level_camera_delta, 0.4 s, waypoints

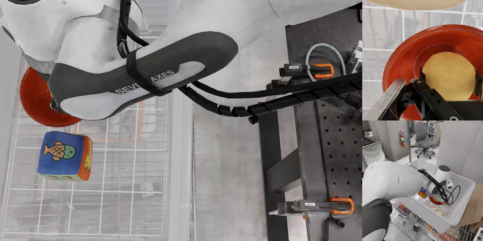R -224 750 285, -12 99 -4, 5 -3 -100, 58. Camera 796, 0 96 29, 100 0 0

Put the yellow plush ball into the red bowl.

R489509503501501503460
